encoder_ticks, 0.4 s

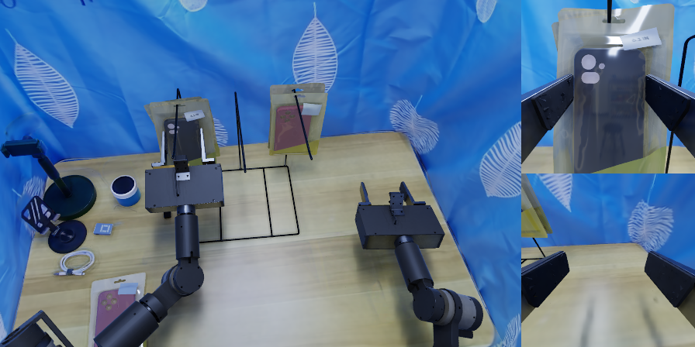R joints -97 100 97 -111 12 29 -21, 575 -287 104, 97 0 -26, 0 -100 0, 85. L joints 38 96 148 40 -100 51 -118, 647 165 213, 95 8 29, 8 -100 1, 72. Camera 78 4 867, 58 -1 -81, -1 -100 0
941,3187,3149,784,2180,2381,1809,85,2475,3138,3735,2506,906,2625,710,72

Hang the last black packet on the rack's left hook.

941,3187,3149,784,2180,2381,1809,86,2505,3137,3687,2533,953,2612,726,60
